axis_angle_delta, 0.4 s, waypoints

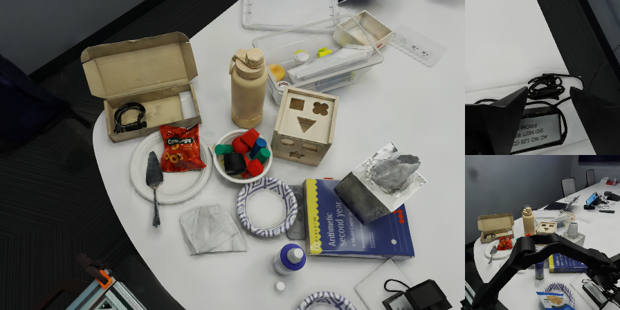R 399 -369 54, 34 -35 -88, -45 -87 17, 56. Camera 156 3 761, 32 29 -90, 66 -75 0

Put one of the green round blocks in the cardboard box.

position: 0.1 -0.1 3.5; rotation: -0.69 -0.72 0.00 1.0; gripper: 4.1
